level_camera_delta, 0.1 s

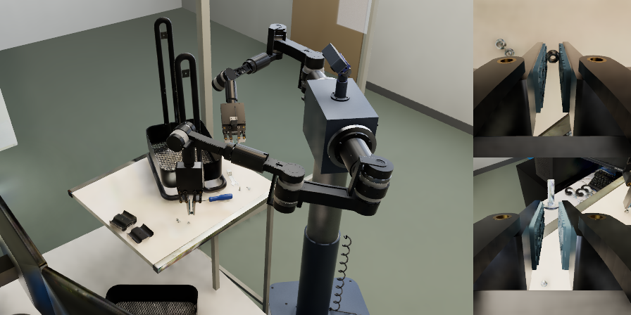R -3 1064 1590, 7 55 -83, -100 1 -8, 11. L -166 1199 1409, -1 100 1, 100 1 1, 9. Camera 1251, 0 56 83, 100 0 0

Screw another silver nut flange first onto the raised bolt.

R500500500500500500489 L500496504501500500491
